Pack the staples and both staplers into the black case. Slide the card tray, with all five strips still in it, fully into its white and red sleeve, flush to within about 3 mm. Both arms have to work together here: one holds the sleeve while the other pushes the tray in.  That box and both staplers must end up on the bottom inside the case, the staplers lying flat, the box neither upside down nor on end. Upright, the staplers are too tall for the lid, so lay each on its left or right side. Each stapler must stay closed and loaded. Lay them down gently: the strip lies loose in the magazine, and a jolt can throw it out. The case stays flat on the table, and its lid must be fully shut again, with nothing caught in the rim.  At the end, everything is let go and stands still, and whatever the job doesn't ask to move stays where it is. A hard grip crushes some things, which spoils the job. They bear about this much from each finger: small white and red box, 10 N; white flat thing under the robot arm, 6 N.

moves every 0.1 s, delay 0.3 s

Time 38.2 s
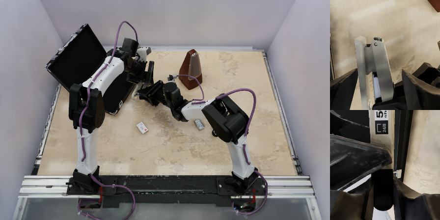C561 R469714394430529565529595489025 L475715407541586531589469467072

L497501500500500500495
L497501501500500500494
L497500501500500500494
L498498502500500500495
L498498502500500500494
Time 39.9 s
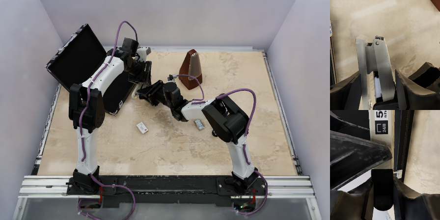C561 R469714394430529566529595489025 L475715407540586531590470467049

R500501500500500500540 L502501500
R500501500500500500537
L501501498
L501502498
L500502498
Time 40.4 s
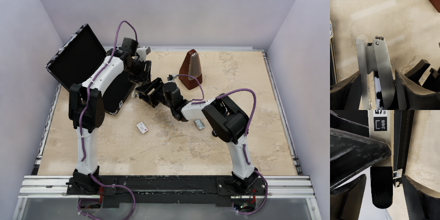C561 R468714394429528565529595489064 L474715407541586531589470467049

L501501499
R511498497 L487503504
R521495493 L473504509
R532493488499501497500 L461505515500501503500
R540495484497501494500 L451503521502500505500
R539503485496501491500 L454497523504500506500
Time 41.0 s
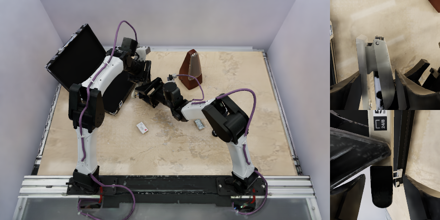C561 R469713393429528565528595490064 L474715407542586530588468465049

R539517483492501486500 L457493523506501508500
R540532479488501481500 L459492523506502509500
R542542476485501477500 L457494524506502511500
R546543475484502475500 L450497524505501513500
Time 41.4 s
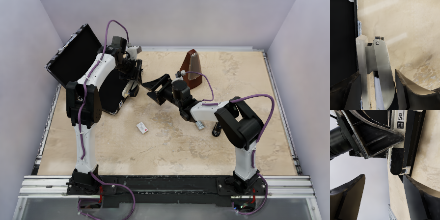C561 R479701392431523569526596495064 L461718413539587530589472466049

R548543475484502474500 L445499524505500514500
R548544474484502474500 L445499522504500514500
R553547473483504472500 L448504520505500515500
R557550471482505470500 L451508519505500515500
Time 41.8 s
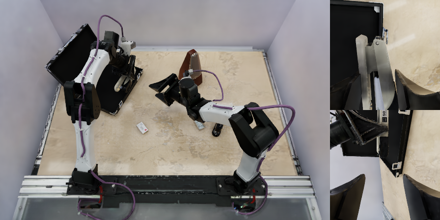C561 R488700388436534569539592490064 L451717420535588533590479461049

R547549475483504475500 L464506512504500513500
R541548477484503478500 L470504512504500511500
R544549475483503476491 L472505512505499511500
R552548472482504473490 L470508515507498511500
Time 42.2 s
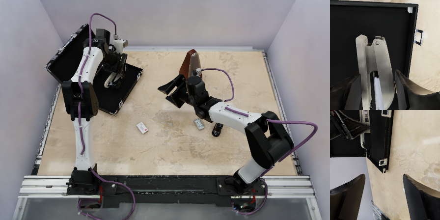C561 R499700384445547569553584485064 L439721425527590535591489459049

R552542472484505475493 L469509515507497511500
R555537471484505474500 L467516515506496512500
R557537470484505473500 L466518514506496512500
R554540470483504474500 L469518514506497512500
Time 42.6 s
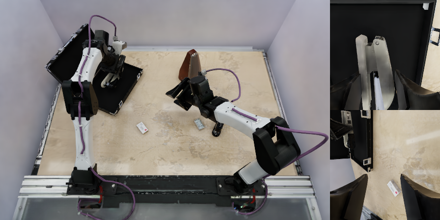C561 R508704381454559567564574478055 L435724427523590537590495457049

R557537470483505473500 L474516511505497510500
R558534469483505472500 L479512509504497508500
R553531471484505474500 L483506508504497506500
R555527470484505474500 L484505507503496506500
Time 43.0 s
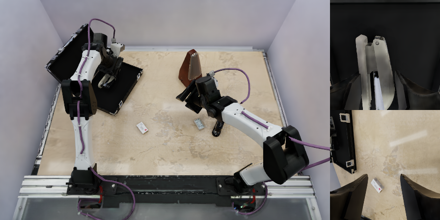C561 R520706377467569565574561472055 L430729429517591539590502457049

R558524470485505473500 L484507505503496506500
R554522471485504475500 L484508504502496505500
R556521470485505474500 L484509503502496505500
R554521469485504475500 L484507504502496505500
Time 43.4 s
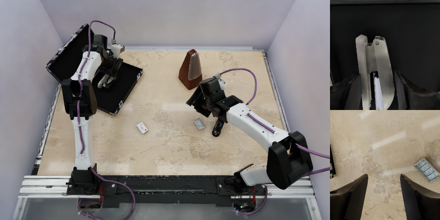C561 R531709372483577561582545466055 L430730430516590540590504457049

R553521469485504476500 L484506505503496505500
R544519473486504480500 L484505504502496505500
R540519474486504481500 L484505504502496505500
R536519474486503483500 L484505503502496505500
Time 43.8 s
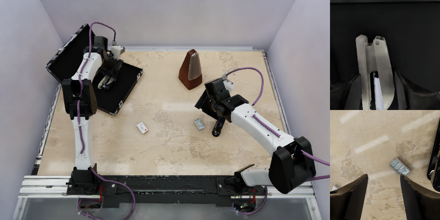C561 R542709368497582558587530461055 L429732430516590540590504457049

R535517475487503483500 L484505502501496505500
R533516476488503485500 L484505502501496505500
R530515477488503486500 L485505501501496505500
R528515477488503487500 L487504499500497504500
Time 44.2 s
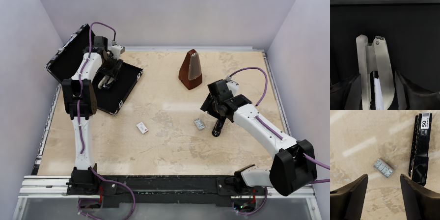C561 R549710366507583555589520459055 L429732431515590541590504457049

R528516477488503487500 L489504497499497503500
R527516477488503487500 L491504496498498502500
R527515477488503487500 L493503495497498501500
R524516478488502488500 L496503494497499501500
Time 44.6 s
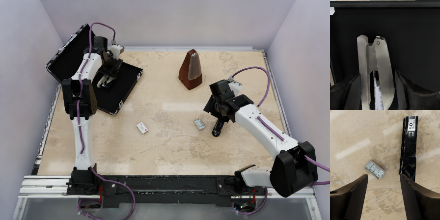C561 R553710365511584554589515458055 L427732433512589544591508458049

R522516478489502490500 L499503494
R519515479489502491500 L502503494
R518515480489502491500 L504503494497501500500
R517516479489502491500 L504502494
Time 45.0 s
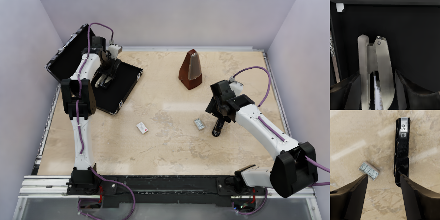C561 R555710364515584553590511457055 L425733433510589545591509460049

R517517480489502491500 L503502494
R516516481489502492500 L503502495
R513515483490502494500 L503502496
R509514486492501495500 L503502496
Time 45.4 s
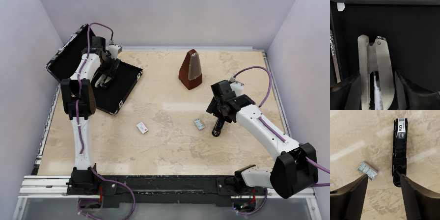C561 R556710363517584552590509457055 L425733433510589545591510460049

R505511490494500497500 L503502496
R502507494496500499500 L503502496
R499502498 L503502496
L503502496
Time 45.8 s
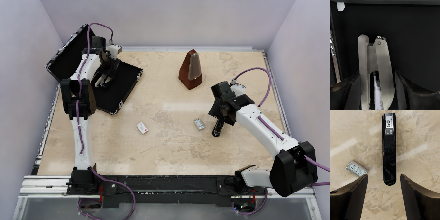C561 R560713360522586546589501455055 L425733433510589545591510460049

R498499502 L502502496
R498499502 L501502496
R498499502 L501502497
R498499502 L501501498
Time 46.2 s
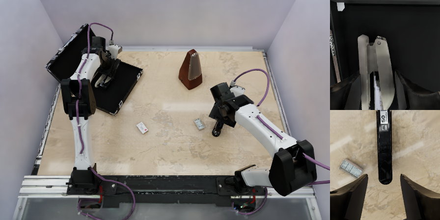C561 R560714359523587544589499455055 L425733433510589544591510460049

R498499502 L501501498
R498499502 L501501498
R498499502
R498499502 L502501500
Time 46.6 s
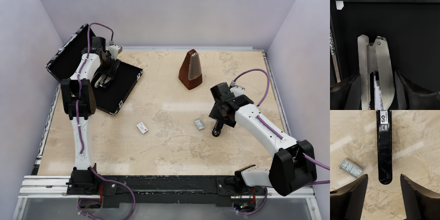C561 R560714359523587544589499455055 L425733432510590543591510460049

R498499502
R500514503498499502500 L501501500500499499524
R503529504495498504500 L500501500500499499524
R504536504494498504500 L501501502501500499518
R501542501492497504500 L505502501
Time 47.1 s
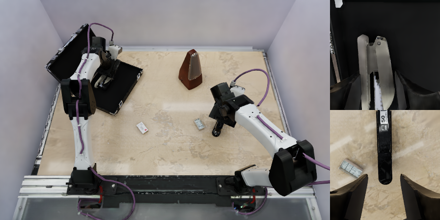C561 R560714359523587544589500455055 L424733431509590543591510460054

R496540503494496505500 L505501501
R494531504496497505500 L505502501
R495523503497498505500 L505502501
R495510504500498504500 L505502501
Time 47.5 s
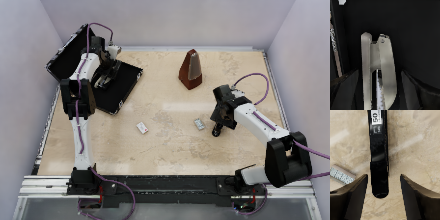C561 R562726359521591535589498454055 L423732431508590543591511460071

R495504503501498503500 L504502501
R497503501 L504492499
R498503498 L503482497
R499503498 L503473494
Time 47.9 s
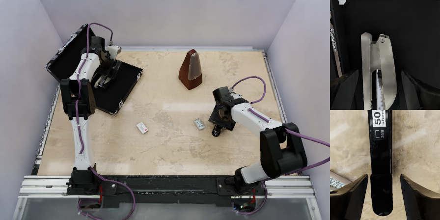C561 R561731360517593534589500455055 L423732431508590543591511460071

R499503497 L502465494
R499503497 L500462497
R500502498 L499456503506500500500
R500501500 L498451510509499501500
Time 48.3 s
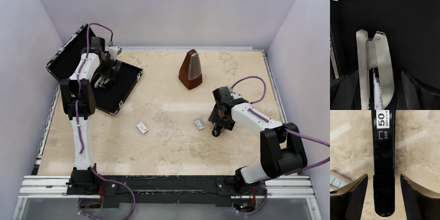C561 R561732360516593534590501455055 L424733428510592538591507459071

L497447514512499501500
L497445517513499501500
L497444520515500501500
L497442521516500501500
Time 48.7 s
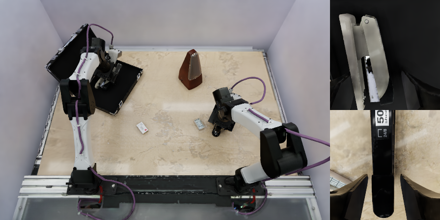C561 R561732360516593533590500456055 L424733423511595530591503459072

L497442522516500501500
L497442523517500501500
L497445524517500501500
L497449524517500501500
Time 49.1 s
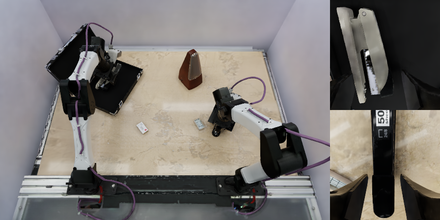C561 R561732360516593534590501456055 L424731421511595528591502459072

L497451525517500501500
L497452526517500501500
L497451526518500501500
L497455524517500501500
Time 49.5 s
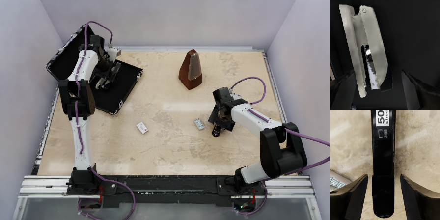C561 R561732360516593533590500456055 L424729421511595528591502459072

L497466518513500501500
L497483513508499501500
L497501507
L498512501
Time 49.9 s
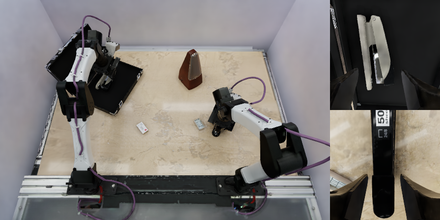C561 R561732360516593533590500456055 L424717426511591540591507460072

L498514498497500501500
L498514498497500501500
L498513497497500500500
L499514497496500500500
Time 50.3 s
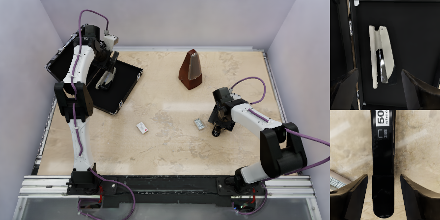C561 R561732360516593533590500456055 L424713428511589545591509460072

L500514496496500500500
L501512496496500500500
L500508496
L500503497
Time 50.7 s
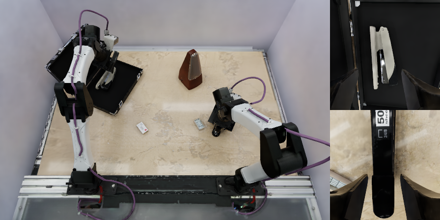C561 R561732360516593533590500456055 L424714428510589545591509460072

L500501497
L500501497
L500501497
L500500498
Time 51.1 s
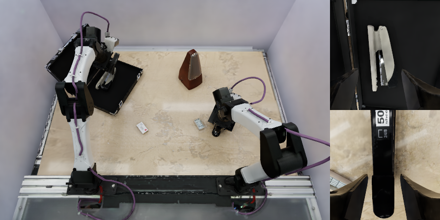C561 R561732360516593533590500456055 L424716428510590543591509460072

hold
hold
hold
hold
L500499502
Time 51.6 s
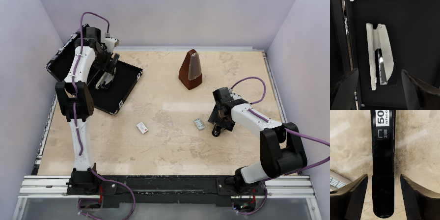C561 R561732360516593533590500456055 L424717427510590542591508460072

L500499502
R500499500500500500460 L500498502
R500499500500500500460 L500498502
R500499500500500500460 L500498502
R500499500500500500476 L500498502
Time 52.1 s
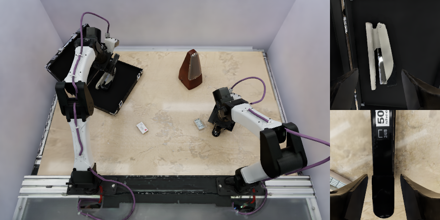C561 R561732360516593533590500456044 L424717427510590542591508460072

R499499500500500500476 L500498502
R499499500500500500476 L500498502
R500492500 L514494496500501497500
R500485500 L527491489498502494500
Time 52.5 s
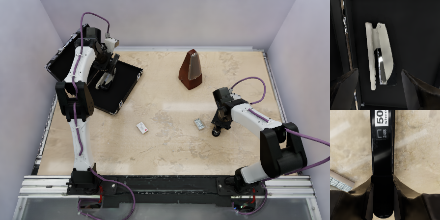C561 R561732360516593533590500456025 L424717427510590541591508460072

R500479500 L536488484497502492500
R499474501 L547485478496503489500
R499471501 L551481475495503488500
R500469500 L548478473495503488500
R494468502504500502490 L547473472496502487500
R488468503505500504490 L546471471496502487500
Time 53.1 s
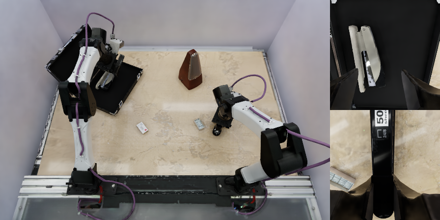C561 R561728360517594531590499456025 L435718424517591537590501457072

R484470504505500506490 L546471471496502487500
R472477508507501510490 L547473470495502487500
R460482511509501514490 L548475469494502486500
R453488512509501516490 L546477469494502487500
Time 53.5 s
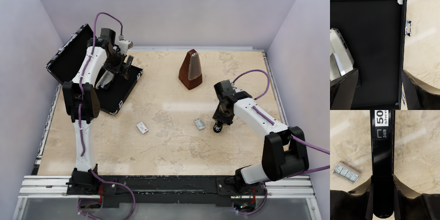C561 R560721361515593533590501456025 L447714419526591533589492454072

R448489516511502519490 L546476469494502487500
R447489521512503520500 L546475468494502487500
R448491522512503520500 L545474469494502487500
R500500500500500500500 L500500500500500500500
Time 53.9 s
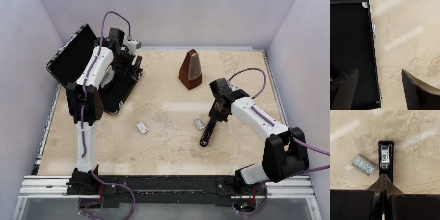C561 R550719363506592538590512457000 L460711413535589528586481453072

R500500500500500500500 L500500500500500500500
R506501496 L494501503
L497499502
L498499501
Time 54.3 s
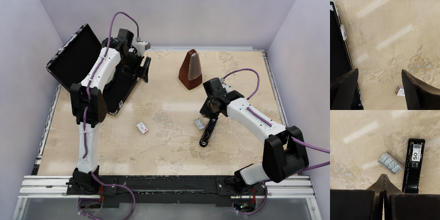C561 R543717366498590543588522457000 L468709410540588525584476452072

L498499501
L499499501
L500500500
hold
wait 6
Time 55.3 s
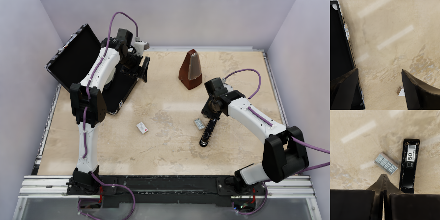C561 R543718366498591542587522457000 L468709410540588525584476452072

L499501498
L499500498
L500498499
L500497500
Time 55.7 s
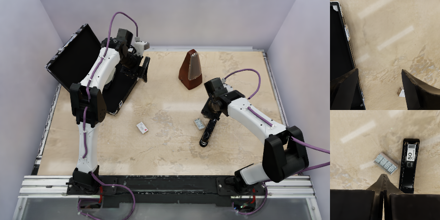C561 R543718365498591542588522457000 L468710410540588525584476452072

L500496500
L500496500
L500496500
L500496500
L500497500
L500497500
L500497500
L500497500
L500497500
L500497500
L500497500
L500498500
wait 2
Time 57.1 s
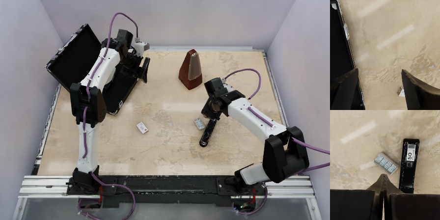C561 R543717365498590543588522457000 L468710410540588525584476452072

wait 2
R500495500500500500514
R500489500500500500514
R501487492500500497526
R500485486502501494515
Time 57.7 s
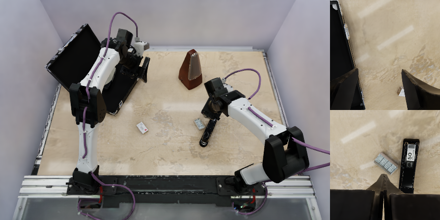C561 R543717365498590543588522457001 L468710410540588525584476452072

R501488477502501490524
R503492473502503489515
R507498473501505488510
R510503481500507491500
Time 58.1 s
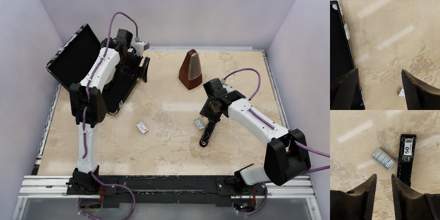C561 R543714361501590543590518460031 L468710410540588525584476452072

R512507482499507491514
R512508484499507492514
R509507483499506492510
R508506485500505493500
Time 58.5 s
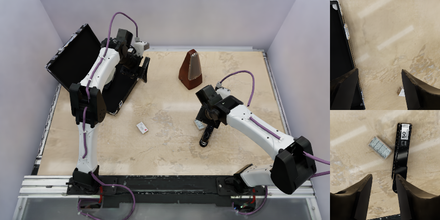C561 R542712355509589546591511461045 L468710410540588525584476452072

R509505487500506494500
R509506488500506494500
R509506488499506494500
R508506488499505494500
